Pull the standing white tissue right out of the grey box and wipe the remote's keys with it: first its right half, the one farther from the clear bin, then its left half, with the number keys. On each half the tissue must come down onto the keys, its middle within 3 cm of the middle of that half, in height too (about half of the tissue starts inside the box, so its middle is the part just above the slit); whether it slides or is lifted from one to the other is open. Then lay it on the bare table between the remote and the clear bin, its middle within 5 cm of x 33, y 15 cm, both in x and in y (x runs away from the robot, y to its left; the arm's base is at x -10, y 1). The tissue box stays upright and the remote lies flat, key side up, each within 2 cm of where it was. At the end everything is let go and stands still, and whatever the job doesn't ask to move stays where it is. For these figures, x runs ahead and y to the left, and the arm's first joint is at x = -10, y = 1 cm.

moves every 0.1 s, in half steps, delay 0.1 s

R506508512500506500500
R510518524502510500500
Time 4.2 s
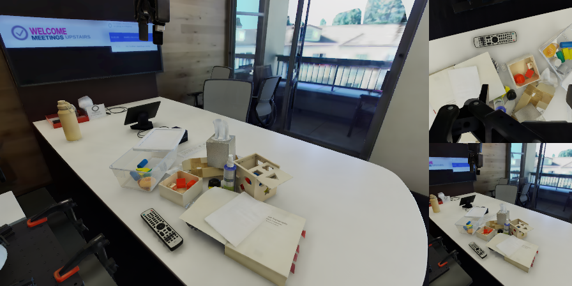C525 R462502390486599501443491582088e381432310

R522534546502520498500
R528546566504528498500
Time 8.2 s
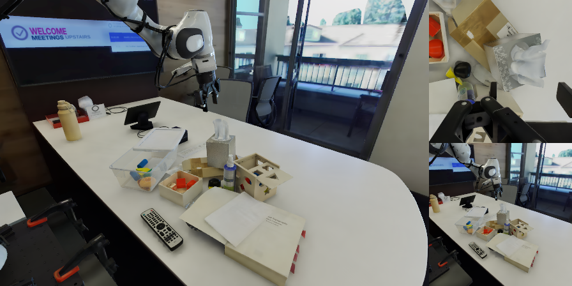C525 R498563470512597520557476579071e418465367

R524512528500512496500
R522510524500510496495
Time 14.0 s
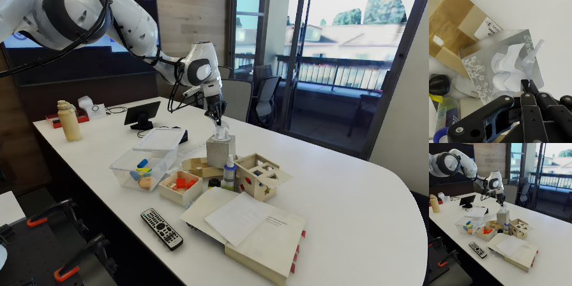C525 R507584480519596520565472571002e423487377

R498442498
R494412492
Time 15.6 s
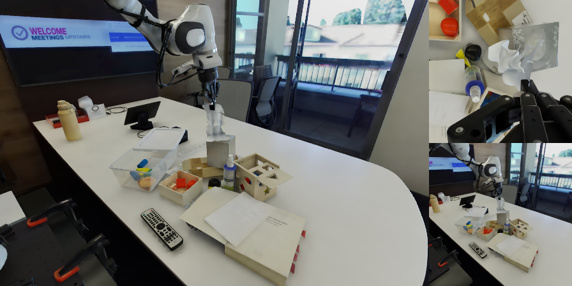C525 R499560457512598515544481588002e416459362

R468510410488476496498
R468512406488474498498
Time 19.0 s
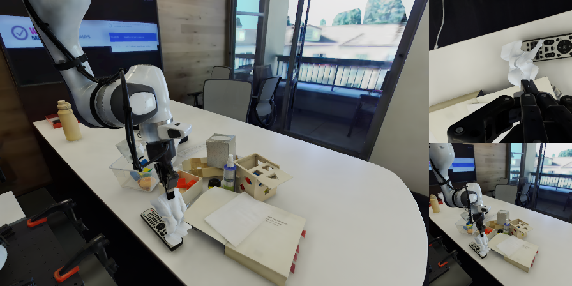C525 R469600370510598484446519582002e411443340

R508516480496490496498
R508514482496492496498
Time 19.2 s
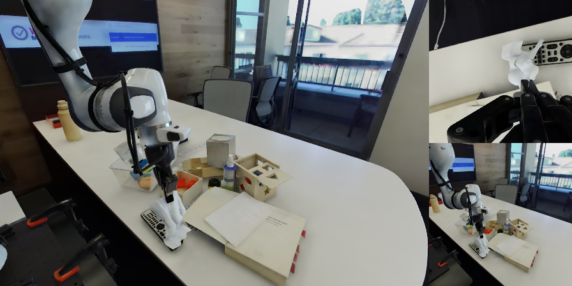C525 R468601369511598483445520581002e411443340

R508514484496492496498
R506514484496492496498
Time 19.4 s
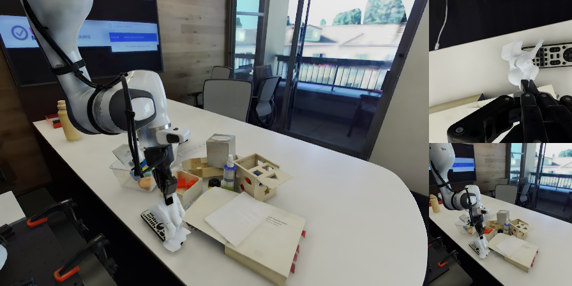C525 R468602368511598483443521579002e412443341

R508510488498494496498
R508508492
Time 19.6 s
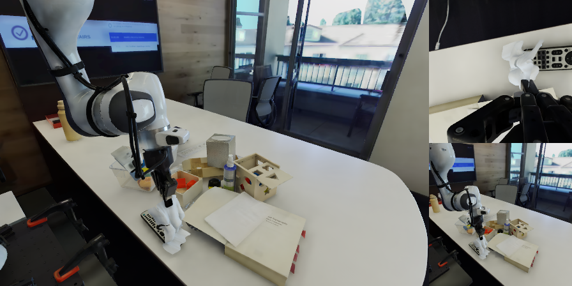C525 R468603367511598482442521579002e412443341

R510504496
R510502498
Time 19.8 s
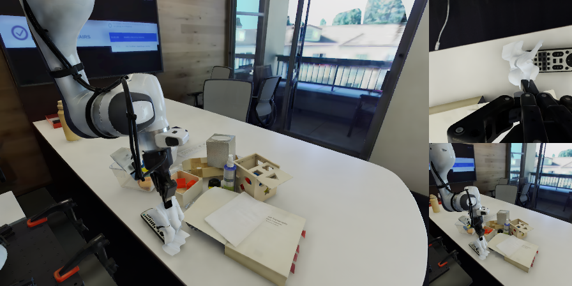C525 R468603366512598482441521578002e412444341

R510502498
R510502498
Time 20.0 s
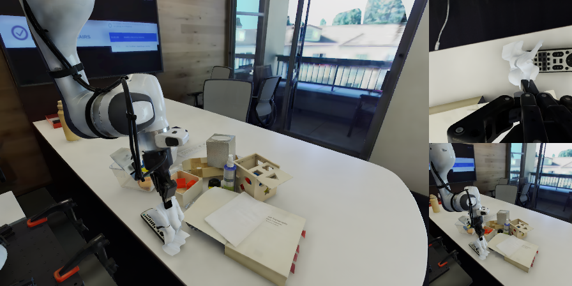C525 R468603366512598483441521578002e412444341

R508502500
R506502500
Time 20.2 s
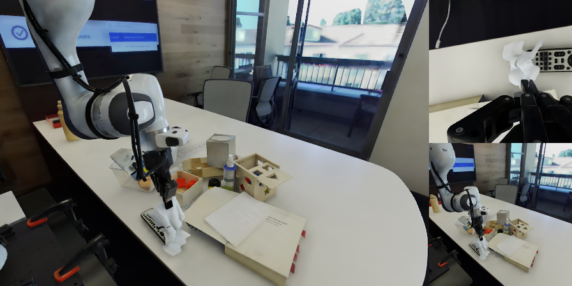C525 R469603366513598482440522577002e412444341

R504502502
R504500502
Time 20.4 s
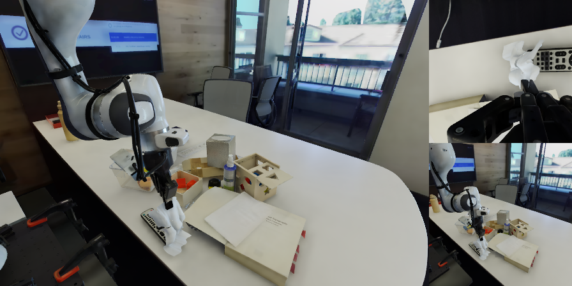C525 R469604366513598482441522577002e412444342

R504500502
R506500502
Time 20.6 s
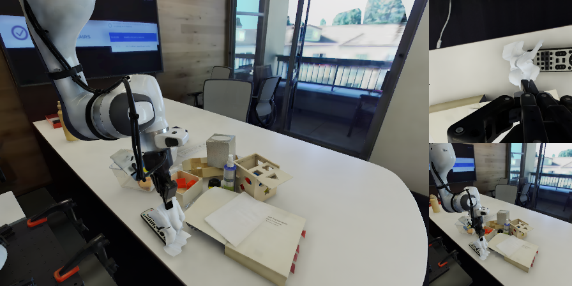C525 R468604366513598482441522578002e412444342

R504500502
R504500502
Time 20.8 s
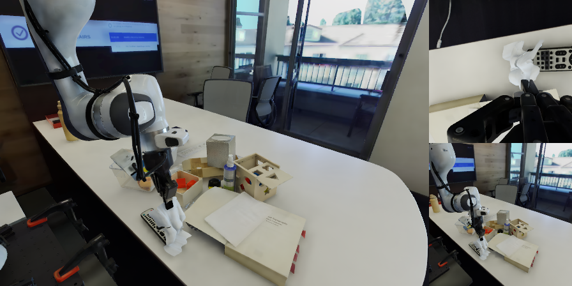C525 R469604366513598482441522578002e412444342

hold
hold
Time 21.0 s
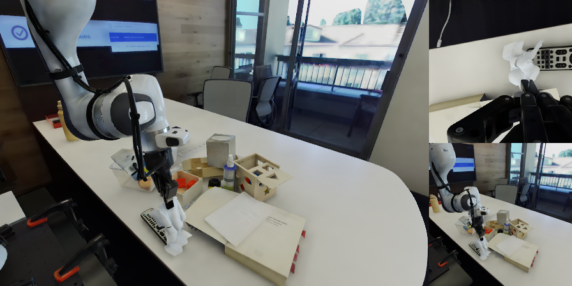C525 R469604366514597482441522578002e412444342

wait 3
R498512500
R498524502
R496550504
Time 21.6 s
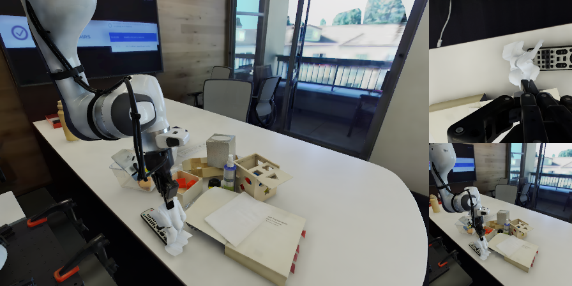C525 R469604366513597482441522578002e413445343

R496572508
R496592510
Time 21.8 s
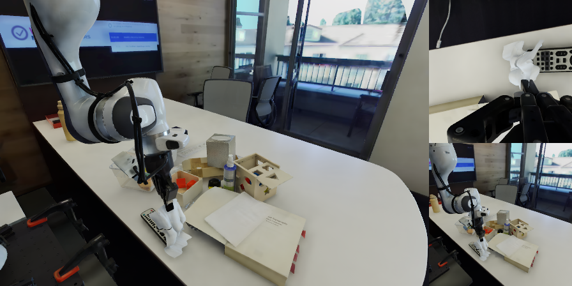C525 R468607366513598482441522578002e414446345

R498602510
R500588510
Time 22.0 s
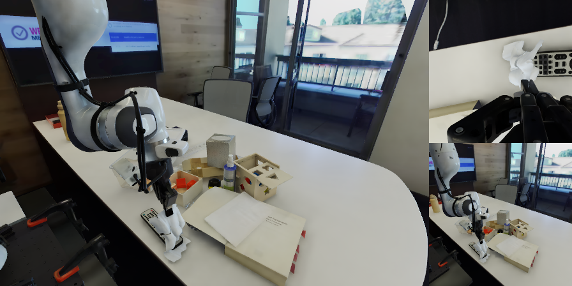C525 R467615367513598482441522578002e417451351

R494576518
R488566526
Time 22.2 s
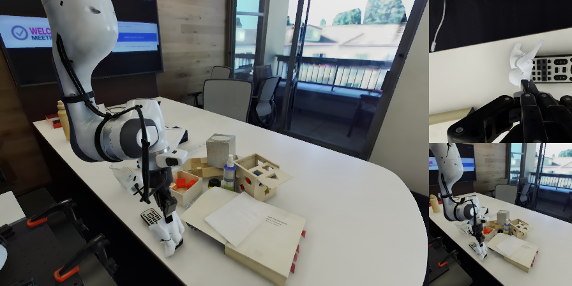C525 R467620368513598482441522578002e419455355

R478554538
R470546544
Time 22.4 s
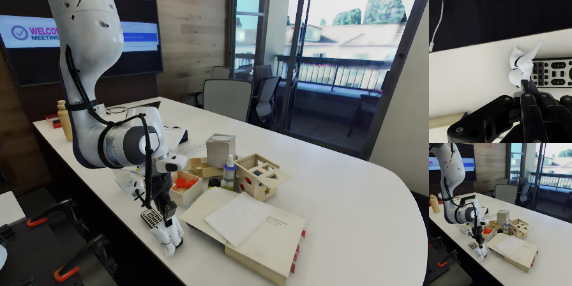C525 R465625370513597482441522577002e420460360

R464540546
R462536548
